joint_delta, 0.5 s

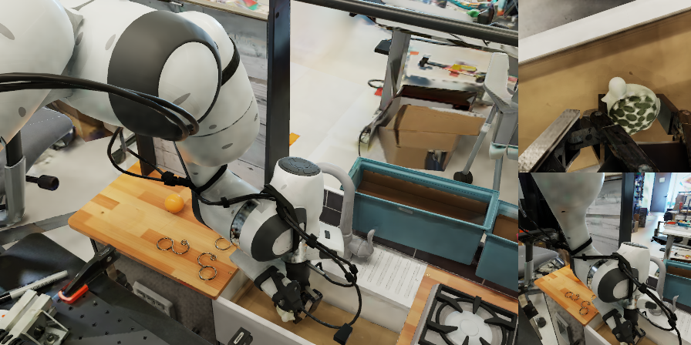R joints 2 68 -7 -96 8 159 3, 564 -62 51, -10 -5 -99, 20 98 -7, 51. Camera 80 -349 882, 61 45 -65, 60 -80 0

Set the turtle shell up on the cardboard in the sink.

R496531499531500517503521
